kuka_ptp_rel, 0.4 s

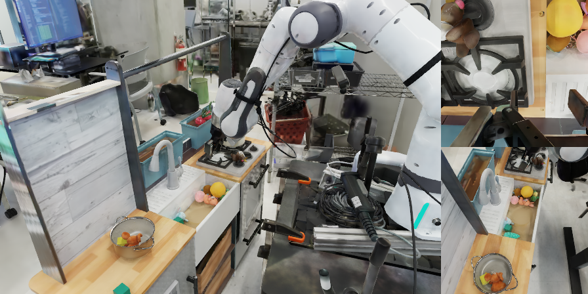R joints -19 55 -6 -99 -7 174 -1, 658 -291 95, 28 -21 -94, 26 96 -14, 59. Camera 256 766 715, 30 -83 -47, -94 -33 0

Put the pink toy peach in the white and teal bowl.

PTP_REL {A1 9.29, A2 3.10, A3 -4.98, A4 -0.58, A5 1.54, A6 1.92, A7 6.33}
GRIP(58.4)
